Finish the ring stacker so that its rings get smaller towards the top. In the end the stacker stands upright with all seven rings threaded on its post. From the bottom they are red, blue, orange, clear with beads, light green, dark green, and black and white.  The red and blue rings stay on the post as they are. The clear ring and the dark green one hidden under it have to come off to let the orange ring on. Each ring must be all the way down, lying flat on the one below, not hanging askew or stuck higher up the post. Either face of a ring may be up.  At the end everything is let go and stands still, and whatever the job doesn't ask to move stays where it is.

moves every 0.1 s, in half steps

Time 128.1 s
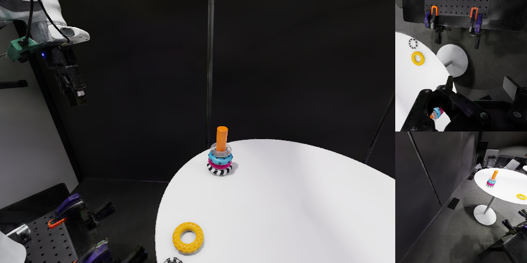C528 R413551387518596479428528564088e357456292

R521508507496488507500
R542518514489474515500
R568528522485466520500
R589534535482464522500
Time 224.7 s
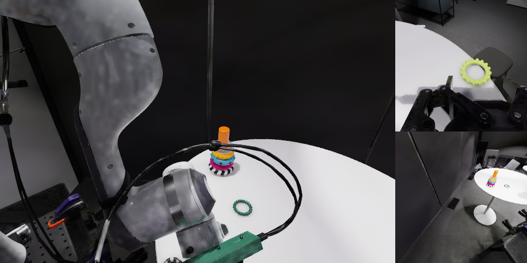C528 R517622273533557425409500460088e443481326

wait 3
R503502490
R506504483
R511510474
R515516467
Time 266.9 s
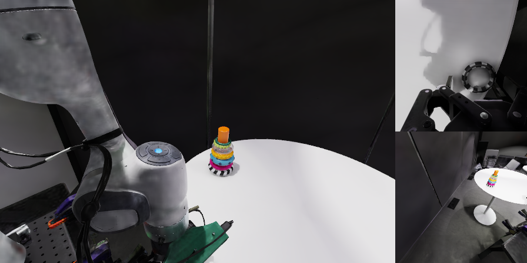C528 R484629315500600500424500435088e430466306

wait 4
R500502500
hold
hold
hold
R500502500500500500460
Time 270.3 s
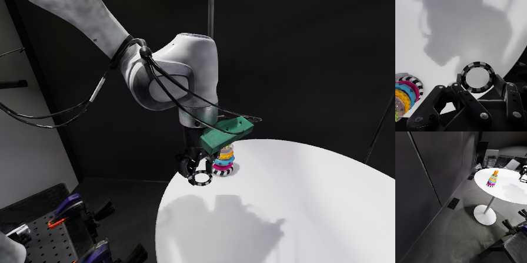C528 R503589354504600500424502435060e411457315

R523440590501502509490
R513462563501502509490
R517468564501502509490
R519472569501500509490
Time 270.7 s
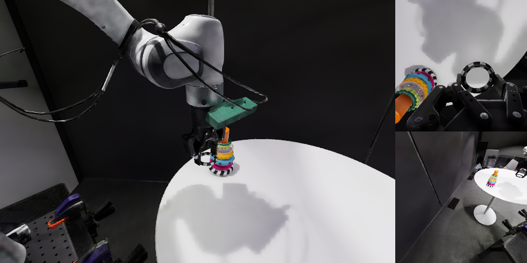C528 R507582364504600500424503436060e413457317

R525468580501500509490
R519472565499500508490
R519474569499500508490
R523476573498500508490
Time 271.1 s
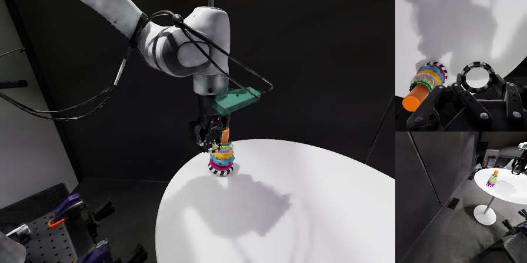C528 R511578374503600501423503436060e417459319

R528474583498498508490
R520480568499498508490
R523484573499498508490
R526490576499500508490
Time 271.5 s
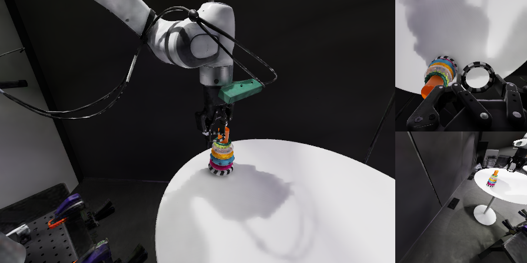C528 R515576384503600501423503436060e422463322

R531490586498500508490
R523492571498500508490
R525498571499498508490
R524502567499498508490
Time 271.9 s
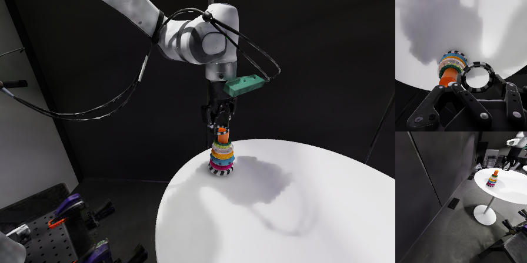C528 R520576395503600501423503436060e428468326

R524504562499498508490
R521504559498500508490
R513500544498500506490
R511500537498500506490
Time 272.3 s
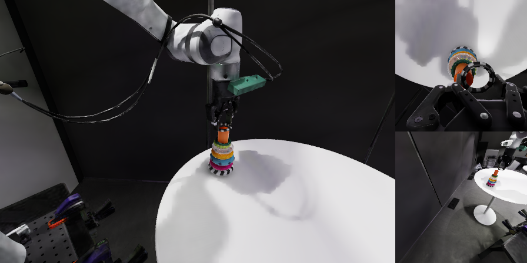C528 R523577403502600501423503436060e434473330

R508500528498498506490
R507498523498498506490
R504498520498500506490
R502498520498500506490
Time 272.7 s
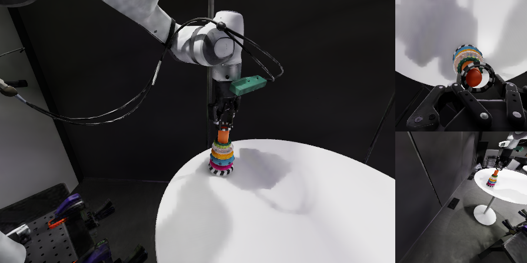C528 R525579407502600502423503436060e436476332

R501498517498500506490
R501498517498498506490
R499498515496498505490
R499494510496498505490
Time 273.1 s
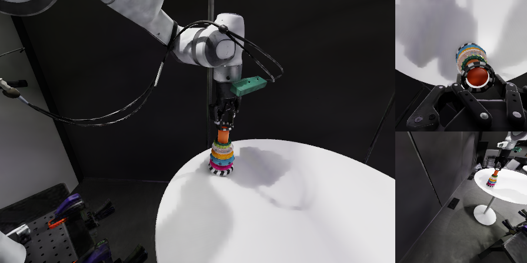C528 R526580409502600502423503436060e437478333

R496492505496500505490
R495490503498500506490
R494490498498500506490
R492490498498498506490
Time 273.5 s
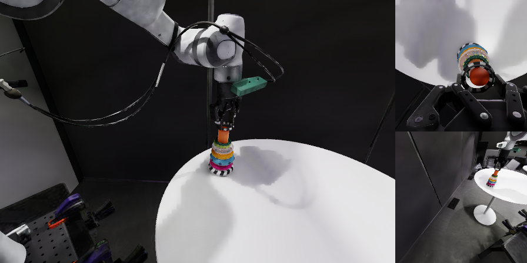C528 R527580410502600501423503436060e438479334

R490490497498498508490
R492490499498498506490
R495492503
R494496504
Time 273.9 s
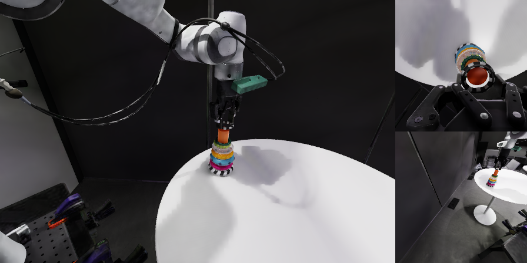C528 R526579409501600499423500436060e438479334

R496500505
R497502503
R497502503
R497500503
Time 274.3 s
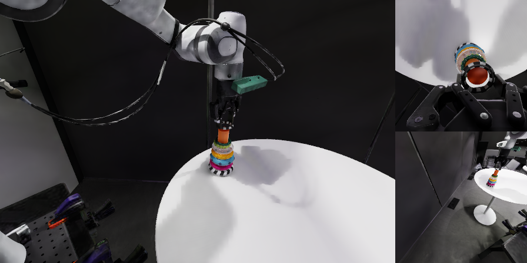C528 R526579409500600500424500435060e438479334

hold
hold
hold
hold
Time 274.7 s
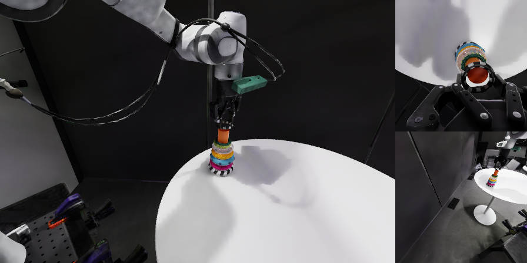C528 R526579410500600500424500435060e438479334

hold
R498502499
R498506499
R498512499
R498518499
R500522500
R499526502
R501534503
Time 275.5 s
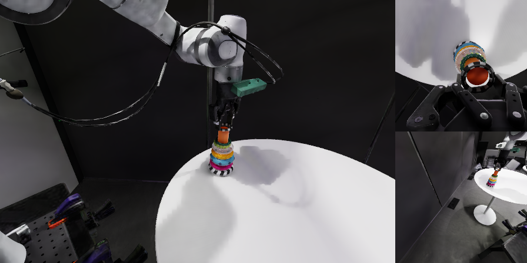C528 R525581410498600500424498435060e439480334

R503542505
R504536506
R506538506
R506536506502500494490
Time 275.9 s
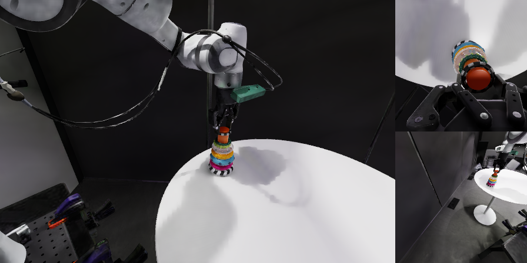C528 R524586410496600500424497435060e440482335

R506534506501500492490
R507528504501500492490
R507528504501500492490
R506526502501500492490
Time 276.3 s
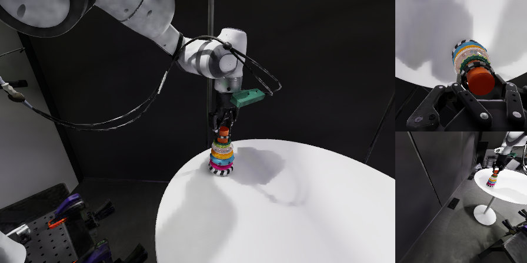C528 R524589411496600501424497435060e442483335

R504526499499500491490
R504528499499500491490
R505524497499500491490
R505518497499500491490
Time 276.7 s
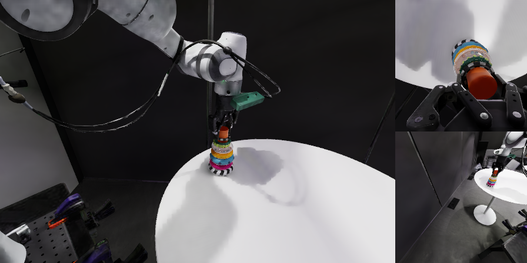C528 R524592411495600501424497435060e442484336

R505514497499500491490
R508510496499500491528
R508508496499500491528
R508508496499500491528
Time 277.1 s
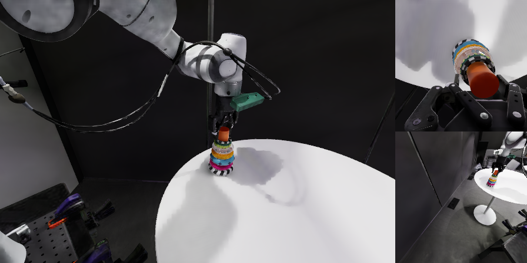C528 R524592411496600502424498435071e442484336

R506508496497500491521
R502506494496502492513
R500500494
R497496495
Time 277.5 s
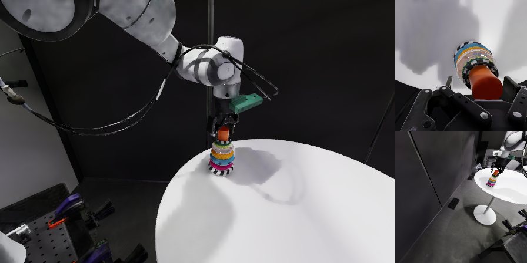C528 R525594411499600500424500435088e442484336

R497492495
R498490493
R499492496
R499496497
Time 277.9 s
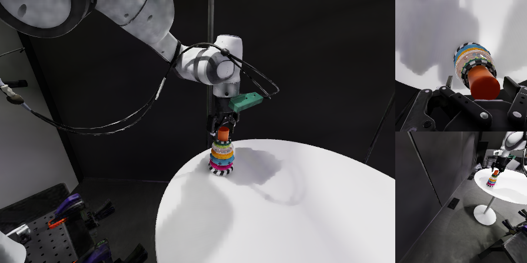C528 R525593410500600500423500436088e441484336

hold
hold
hold
hold
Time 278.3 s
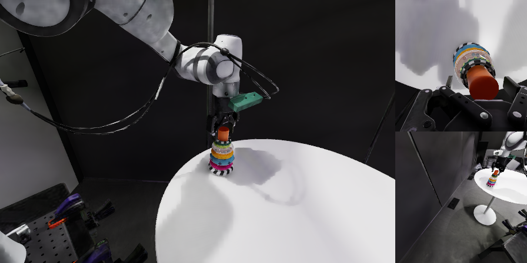C528 R525593410500600500423500436088e441483336

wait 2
R499484502
R499466504
R492436510
R487412515
R470394528
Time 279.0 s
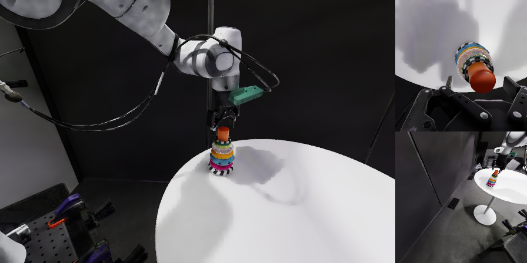C528 R525586411502600500424502436088e439481336

R460386539
R453398548500500506500
R450414549501500509500
R463446536501500509500
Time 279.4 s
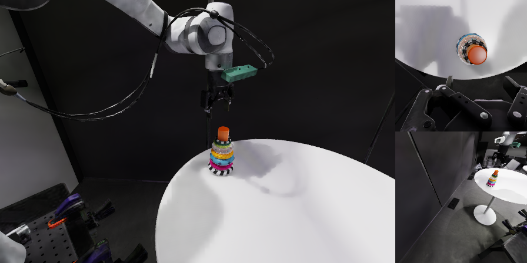C528 R520572417504600499424502435088e434476336

R478474522503502509500
R488490511503502509500
R494498506503502509500
R494498504501502509500
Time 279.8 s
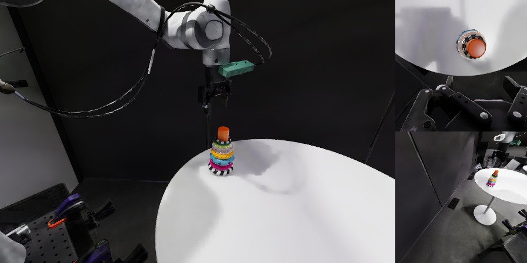C528 R518569418503600499424502435088e433475336

R494498504501502509500
R498498506502500507500
R502498507
R504502508
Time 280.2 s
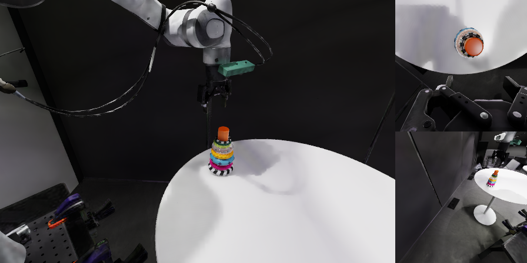C528 R517569418501600499423500436088e433475336

R503504505
R501504504
hold
hold
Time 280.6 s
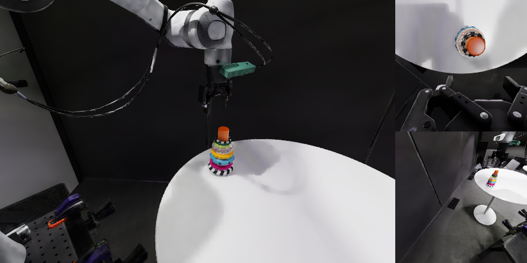C528 R518570419500600500423500436088e434476337

hold
hold
hold
hold
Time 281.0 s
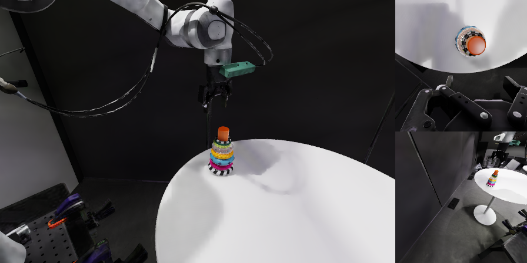C528 R518569419500600500424500435088e434476337

hold
hold
hold
hold
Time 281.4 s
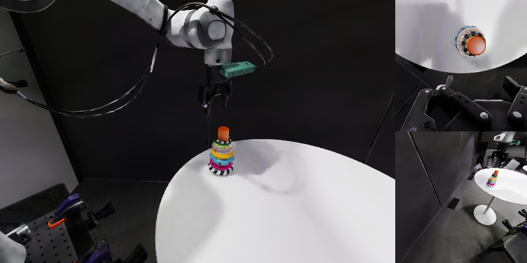C528 R518569419500600500424500435088e434476337

hold
hold
hold
hold
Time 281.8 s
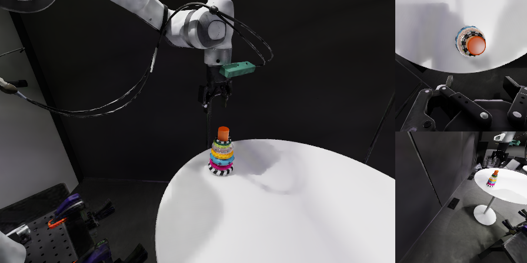C528 R518569419500600500424500435088e434476337

done
